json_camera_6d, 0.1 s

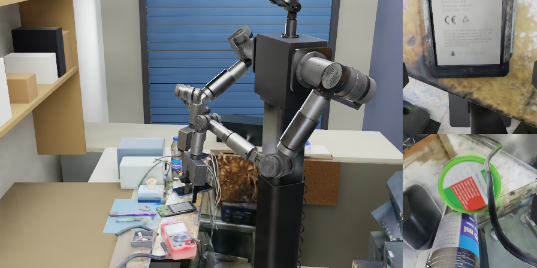R -52 110 2056, -12 90 42, -56 28 -78, 80. L -44 242 1872, -13 95 28, -36 -31 88, 80. Camera 927, 0 -94 -34
{"right": {"position": [-0.052, 0.110, 2.056], "rotation": [0.818, 0.329, -0.473, -0.563, 0.284, -0.776], "gripper": 0.080}, "left": {"position": [-0.044, 0.242, 1.872], "rotation": [-0.924, -0.016, -0.382, -0.359, -0.313, 0.879], "gripper": 0.080}}

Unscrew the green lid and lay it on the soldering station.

{"right": {"position": [-0.052, 0.109, 2.054], "rotation": [0.821, 0.334, -0.463, -0.557, 0.291, -0.778], "gripper": 0.080}, "left": {"position": [-0.044, 0.242, 1.872], "rotation": [-0.924, -0.016, -0.381, -0.358, -0.313, 0.880], "gripper": 0.080}}
